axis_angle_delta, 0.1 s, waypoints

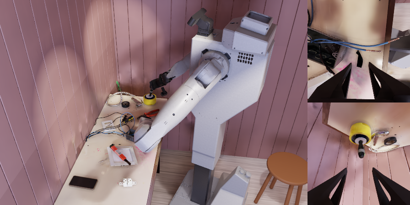R 519 -227 188, 63 -37 -68, 48 88 -3, 64. L 352 191 34, 14 -28 -95, -94 -34 -4, 45. Base. Camera -359 1457 1335, 38 -73 -56, -89 -46 0

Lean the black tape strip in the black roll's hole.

right position: 0.0 0.0 0.0; rotation: -0.50 0.44 -0.75 0.3; gripper: 6.4
left position: 0.0 0.0 -0.2; rotation: -0.30 -0.12 0.95 1.4; gripper: 4.6
base: 0.0 0.0 0.0
